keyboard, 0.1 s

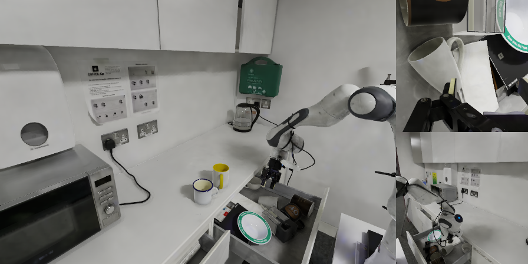R 383 669 872, -34 87 -37, -78 -48 -40, 81. Camera 612, 0 36 93, 100 0 0

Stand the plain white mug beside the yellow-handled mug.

> d8 f6 w3 i2 q4
